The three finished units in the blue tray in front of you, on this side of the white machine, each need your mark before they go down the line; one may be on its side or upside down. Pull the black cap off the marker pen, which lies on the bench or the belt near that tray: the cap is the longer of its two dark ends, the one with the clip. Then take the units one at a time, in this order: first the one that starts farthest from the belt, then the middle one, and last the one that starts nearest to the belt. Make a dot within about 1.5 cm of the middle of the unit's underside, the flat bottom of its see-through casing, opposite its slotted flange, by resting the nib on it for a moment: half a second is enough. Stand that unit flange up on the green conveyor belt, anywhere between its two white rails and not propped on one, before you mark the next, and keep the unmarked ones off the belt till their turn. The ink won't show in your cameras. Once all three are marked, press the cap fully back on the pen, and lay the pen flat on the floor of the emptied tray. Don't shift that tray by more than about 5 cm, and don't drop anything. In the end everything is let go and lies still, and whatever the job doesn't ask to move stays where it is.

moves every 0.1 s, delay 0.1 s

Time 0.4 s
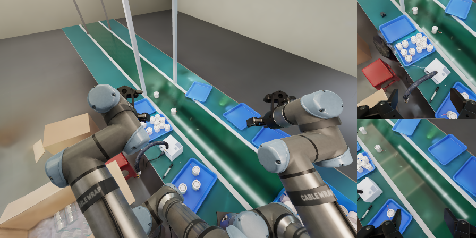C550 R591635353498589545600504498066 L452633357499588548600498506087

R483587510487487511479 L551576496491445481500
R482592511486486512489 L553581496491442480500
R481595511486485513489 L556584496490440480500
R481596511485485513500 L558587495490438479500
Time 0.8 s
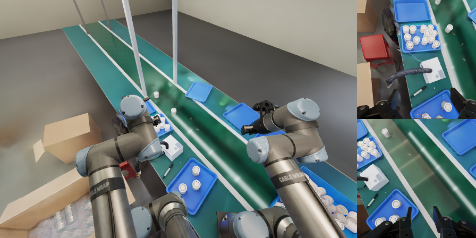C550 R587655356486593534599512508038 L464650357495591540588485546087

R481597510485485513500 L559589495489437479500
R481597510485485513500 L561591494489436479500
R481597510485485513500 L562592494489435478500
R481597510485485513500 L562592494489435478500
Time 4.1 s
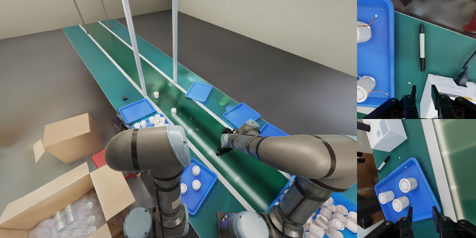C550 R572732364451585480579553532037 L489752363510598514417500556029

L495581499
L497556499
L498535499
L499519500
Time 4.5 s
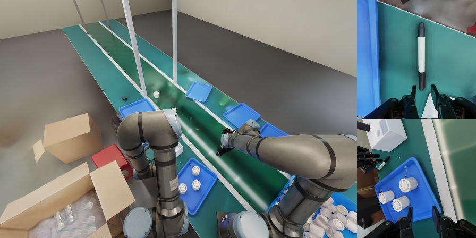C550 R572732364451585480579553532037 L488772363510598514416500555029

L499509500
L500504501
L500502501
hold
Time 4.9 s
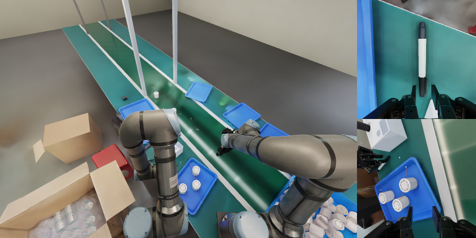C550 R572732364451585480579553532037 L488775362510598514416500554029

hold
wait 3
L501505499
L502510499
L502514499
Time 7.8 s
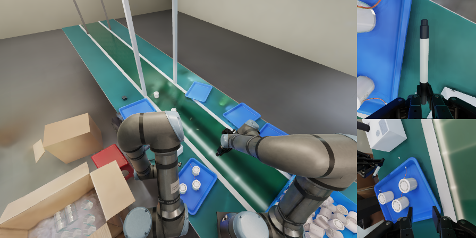C550 R572734364451585480579553532037 L499765360522596515411513543014

R497514499 L592451486495470463490
R496516499 L594453495495468461490
R496517499 L594458512495467460490
R495518498 L593463525494467459490
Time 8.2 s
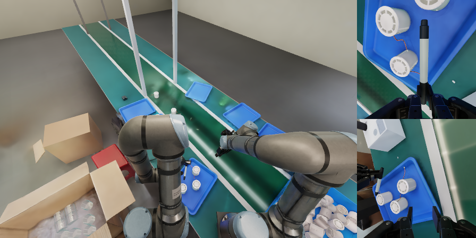C550 R571737364451585480579553532037 L521753357545587522411541520014

R495518498 L590469539494467459490
R494517497 L586473550494468460490
R494516497 L579487553495471462490
R494514497 L572499553495473465490
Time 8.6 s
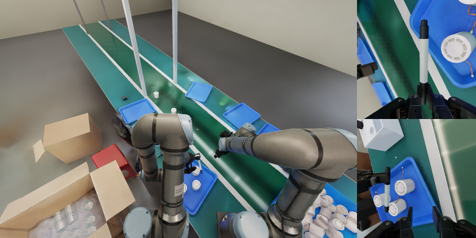C550 R570741364451585480579553532037 L542746367563569536428569495014

R494512497 L553515538496481474490
R494511497 L535528524497487483490
R495509498 L520525512498493490490
R496507498 L510519505499497495490
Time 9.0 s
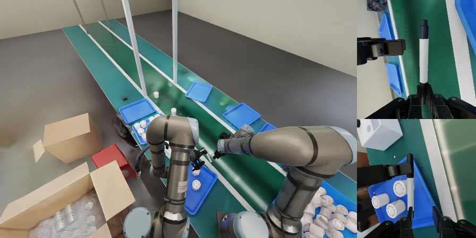C550 R568744363451585480579553532037 L556748378570554546448583481014

R497505499 L505511502
R498503499 L502506501
R499502499 L501503500
hold
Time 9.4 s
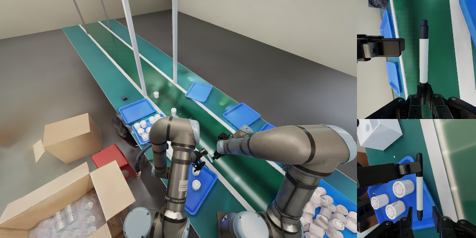C550 R568745363451585480579553532037 L557751379571553547451585480014

hold
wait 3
R494507499
R489515498
R485520497
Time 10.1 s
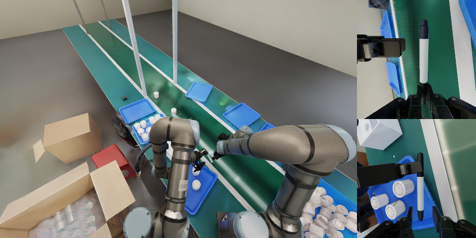C550 R567746362451585480579553532037 L558752379571552547451585480014

R484524496
R485524496
R486523496
R490517497
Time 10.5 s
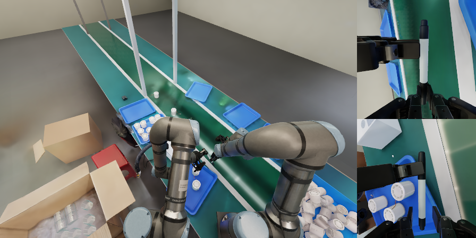C550 R564751361451585480579553532037 L558752379571552547451585480014

R493511498
R496506499500500500464
R498503499500500500464
R499502500500500500464
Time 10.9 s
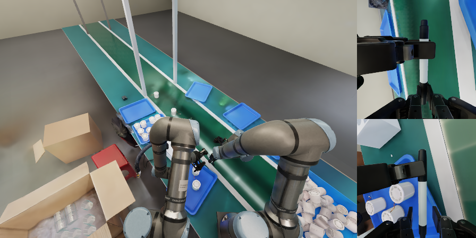C550 R562755361451585480579553532037 L557752379571552547451585480014

hold
R500500500500500500478
R500499500500500500486
R501499500500500500486
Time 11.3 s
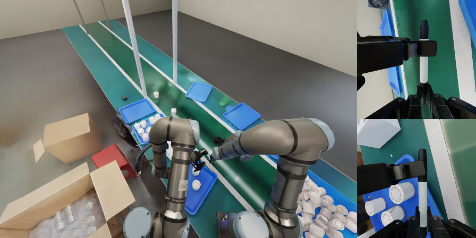C550 R561755361451585480579553532014 L557752379571552547451585480014

R501499500500500500486 L499500503
L498500506
L497500509
L496500512
L493500519
L492500522
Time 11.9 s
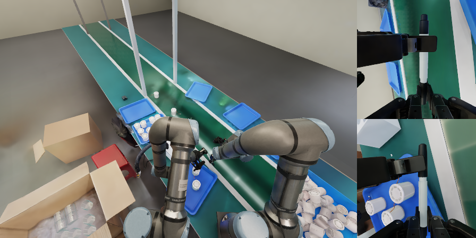C550 R561755360451585480579553531014 L557752380571552547451585480014

L490500526
L490500528
L492500522
L495500515
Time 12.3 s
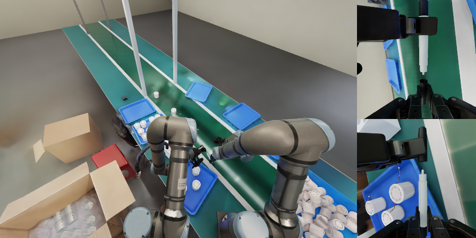C550 R561755360451585480579553531014 L554752386571552547451585480014

L497499508
L499499504
L499499502
hold
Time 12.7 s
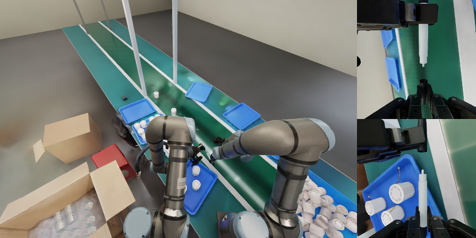C550 R561755361451585480579553532014 L553752389571552547451585480014

hold
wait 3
L497500510499500505490
L494499519497501510490
L491497527493502524490
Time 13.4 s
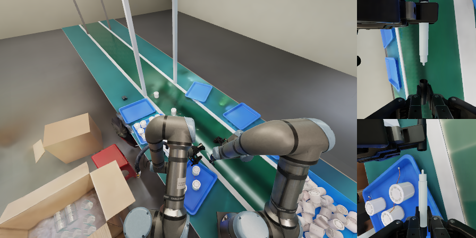C550 R561755361451585480579553532014 L553751390571553547450584480014

L491494530489504536490
L489497538486505547490
L487501543484506553490
L483513557484506554490
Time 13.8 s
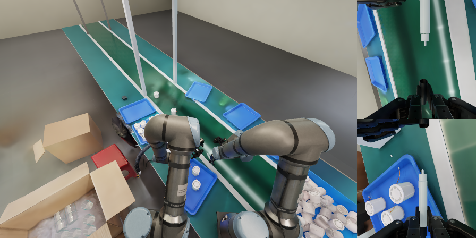C550 R561755361451585480579553532014 L551752398555573540430567474014

L480524569484507554490
L479536578485506549490
L479545583486506544490
L483560568489504534490
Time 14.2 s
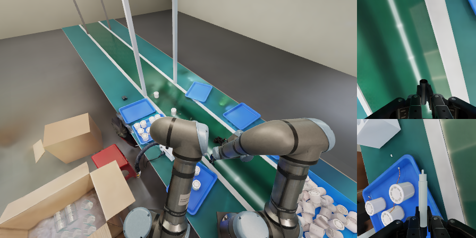C550 R561755361451585480579553532014 L546757414520594526408527471014

L487570553492503525490
L491565533495502516490
L495557518497502509490
L497544508498501505490
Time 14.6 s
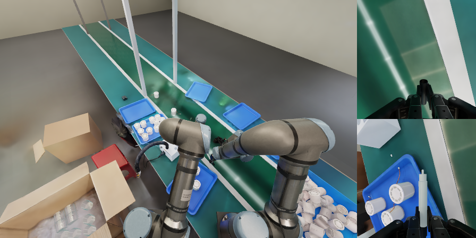C550 R561755361451585480579553532014 L542771428498598518404503472014

L499533503
L499523500500500501520
L500515500500500501520
L500510499500500500520
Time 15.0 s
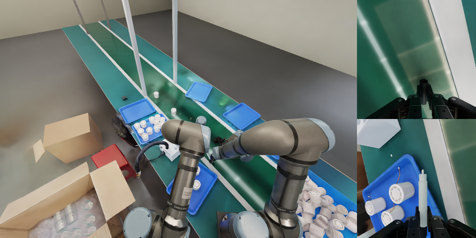C550 R561755361451585480579553532014 L541780430495599516404500473014

L500506499500500500520
L500504499500500500519
L500503499
L500503499
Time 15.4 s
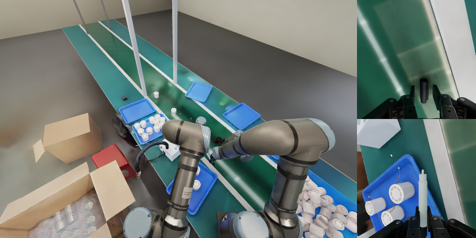C550 R561755361451585480579553532014 L541781430495598517404500473034

L500503499
L500502499
hold
hold
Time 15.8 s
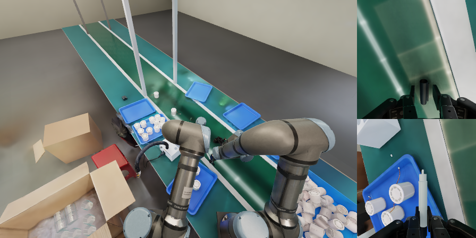C550 R561755361451585480579553532014 L541782430495598517404500473034

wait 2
L500485500
L500471500
L495454483499498500540
L489441467499497499540
R504501501503500500490 L482443443498495499540
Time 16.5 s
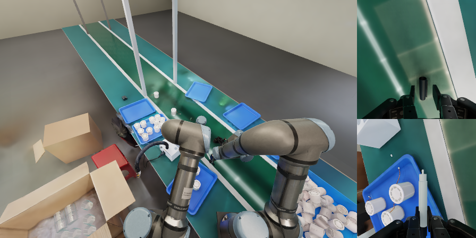C550 R561755361451585480579553532014 L541777428495599516404500473034

R509501503507500499490 L476448425497493499540
R518503505513501498490 L471454412497491498540
R526504507518501497490 L469458405496491498530
R534504509525501496490 L468462400496490498514
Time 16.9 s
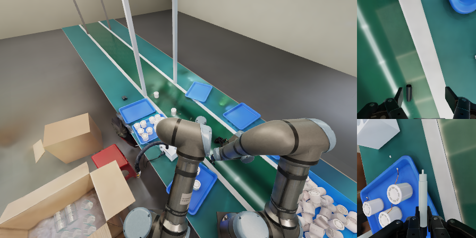C550 R563755361451586484579551534014 L536764412495599514405500468073

R540505511529502495490 L467466398496490498514
R545505511532502494490 L466471397496490498510
R548506512534502494490 L466476395496490498500
R549505512535502494490 L465482395496489498500
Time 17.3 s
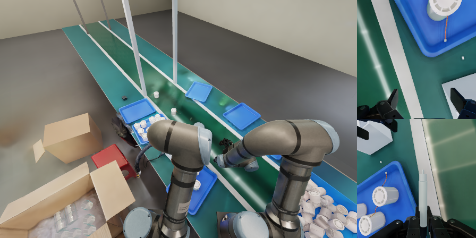C550 R572757364454588505581540543014 L530756387496599510408500460087

R550505512535502494490 L465486394496489498500
R550504512535502494490 L465493394496489498500
R549504511535502494490 L465498393496489498500
R545503510532502494490 L466502393496489498500
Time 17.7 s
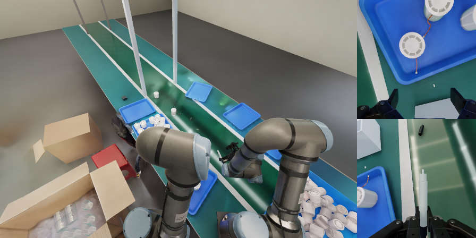C550 R584758368457585532583523551014 L522753361497600506412500452087

R541503509530502494490 L466505393496489498500
R534503507524502495490 L466510396496490497500
R528502505520502496490 L467514399496490497500
R519501504513501497490 L475524423497493498500
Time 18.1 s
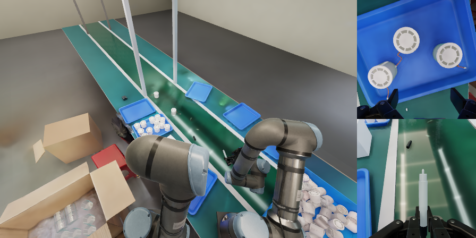C550 R593759371461576553584506553014 L515754335498600502417500444087

R512501502508501498490 L483532447498495499500
R506500501505500499490 L490527469499497499500
R503500501 L495520484
L498511493
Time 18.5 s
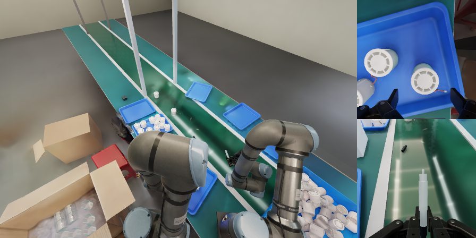C550 R597760371463571559585501553014 L510761320500600500420500440087

L499506497
L500502499
hold
hold
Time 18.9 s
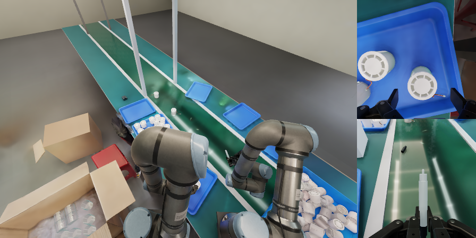C550 R597760372462571560585500553014 L510763319500600500420500440087

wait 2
L501510500
L501521500
L502530500
L502535501
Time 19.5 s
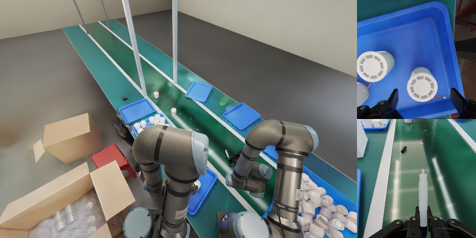C550 R597760372462571560585500553014 L510765318500600500420500440087

L501533500
L501528500
L501520500
L501513500
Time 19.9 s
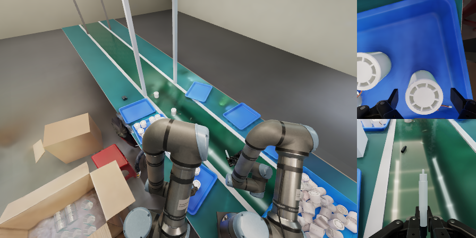C550 R597760372462571560585500553014 L510772319500600500420500440087

L500508500500500500460
L500504500500500500460
L500502500500500500460
hold
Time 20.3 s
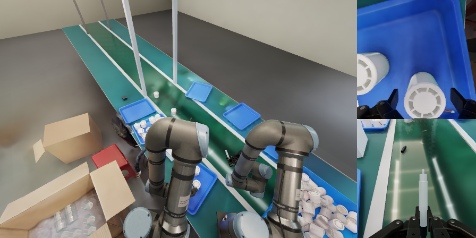C550 R597760372462571560585500553014 L510775318500600500420500440083

L500501501500500500460
L500501501500500500460
L500500501500500500460
L500500501500500500460
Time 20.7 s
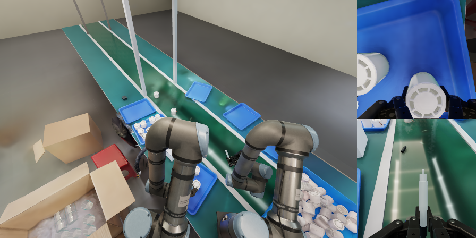C550 R597760372462571560585500553014 L510775318500600500420500440056

L500485501500500501460
L500471501
L509453517498502498490
L517441531495504495490
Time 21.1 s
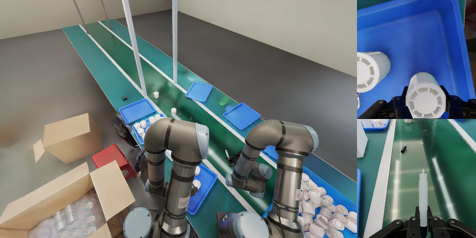C550 R597760372462571560585500553014 L510772319500600500420500440056

L529441553491507492490
L537443569489509489490
L543447580487510487490
L547449586486511486490
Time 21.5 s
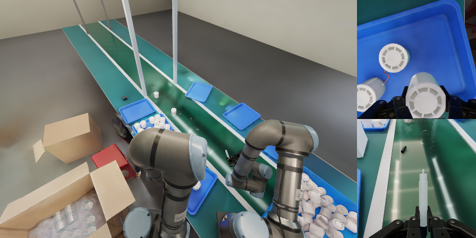C550 R597760372462571560585500553014 L516760330506600493418501443056

L552451588485511485490
L557453588484511485490
L564457584483511485490
L570460579483512485490
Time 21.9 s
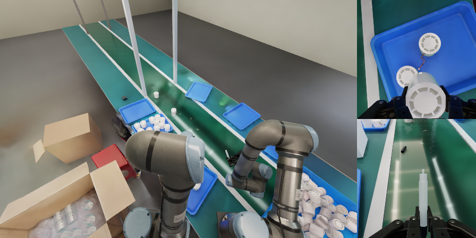C550 R597759372462571560585500553014 L528749352517597481413505451056

L579464572483512484490
L586467566483513484490
L593472558483512484490
L598475551482512484490
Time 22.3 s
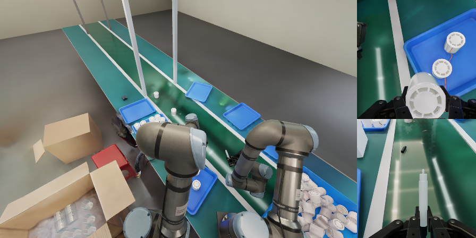C550 R597759372462571560585500553014 L545740371527590465410511459056

L602478545482512484490
L605480541483512484490
L598488531485511486490
L590496521486510487490
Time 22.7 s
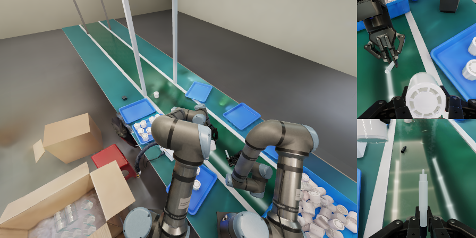C550 R597759372462571560585500553014 L569735384534580450408518466056

L569507505490507491490
L550516492494505494490
L531515489497503497490
L518511490
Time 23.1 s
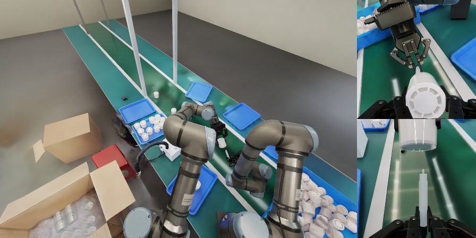C550 R597759372462571560585500553014 L587735387537572441408524470056

L509506494
L505503497
L503501498
L502500499
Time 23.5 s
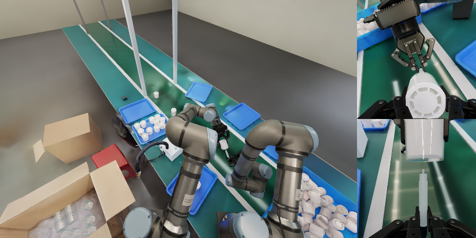C550 R597760372462571560585500553014 L590738386537571440407524471056

hold
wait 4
L499502497
L499504494
L499506493
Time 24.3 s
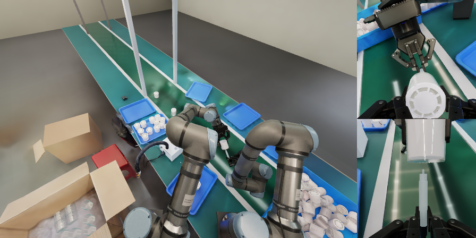C550 R597760372462571560585500553014 L590738385537571440407524471056

L500507492
L501505493
L502505494
L502503496
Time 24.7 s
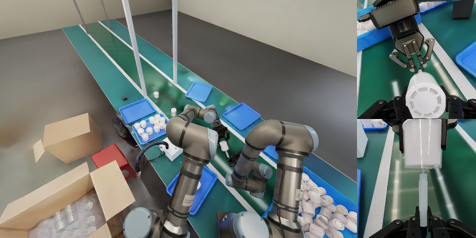C550 R597760372462571560585500553014 L590740384537571440407524471056

L502502497
L501501497
L501500497
L501500498
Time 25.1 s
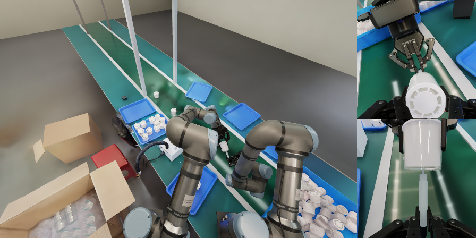C550 R597760372463571560585500553014 L590740383537571440407524471056

L501500498
L501500498
L501500498
L501500498
L501500498
L500500498
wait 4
L496491506
L492482513
L481474525505502503490
L470469537512504505490
L464486534524508510490
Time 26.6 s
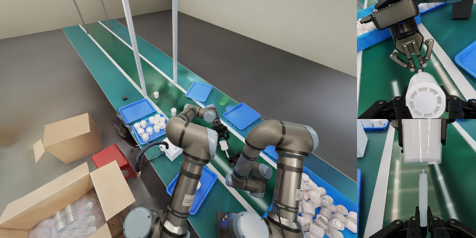C550 R597760372462571560585500553014 L589738385537572441407524472056

L460505529534511514490
L460535522540513516490
L461558516543514518490
L464576513542514517490
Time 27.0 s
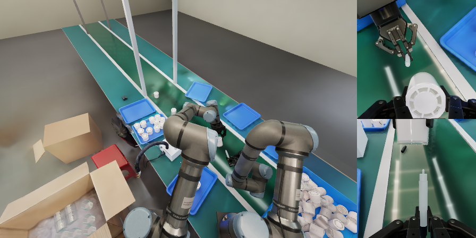C550 R597760372462571560585500553014 L579739392524587457403519485056

L467586511540513516490
L472586509534511514490
L476585508529509512490
L483571504520506508490
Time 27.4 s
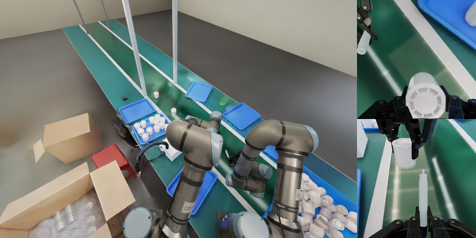C550 R597760372462571560585500553014 L572758395507599486400507500056

L489557502513504505490
L493541501507502503490
L496530500503501502490
L498520500501501501524
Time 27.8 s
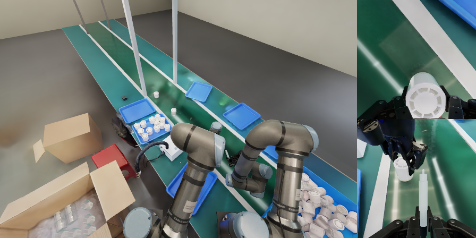C550 R597760372462571560585500553014 L568773396501600499400501504056

L498513500501501501524
L499507500501501500524
L500504500501500500524
L500502500500500500524
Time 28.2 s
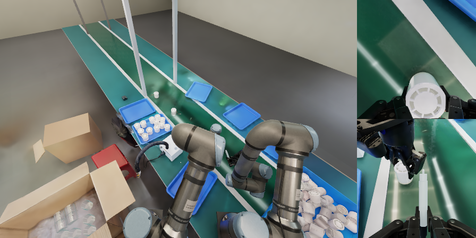C550 R597759372462571560585500553014 L568777396500600500400500505063

L499502499500500500510
hold
hold
hold
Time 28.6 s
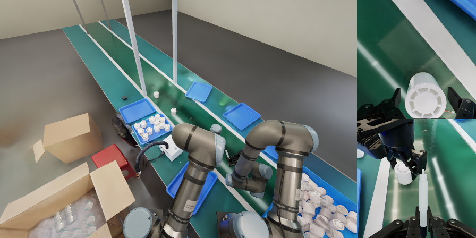C550 R597759372462571560585500553014 L568777396500600500400500505080

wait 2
L500485501500500500507
L500470501500500500507
L490458482500499500507
L481449464500497500507
L469456441500496500505
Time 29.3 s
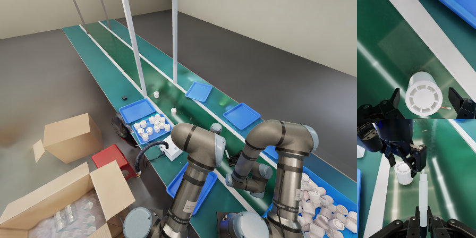C550 R597759372462571560585500553014 L567772394500600500400500505085

L461465423500494500500
L455473412500493500500
L452479405500493500500
L450482401500493500500
